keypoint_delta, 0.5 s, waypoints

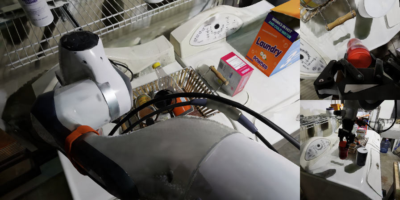R -196 578 302, -20 98 1, -5 0 -100, 65. Camera 773, 0 83 56, 100 0 0

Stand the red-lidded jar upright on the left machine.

R494591500493499457500498536
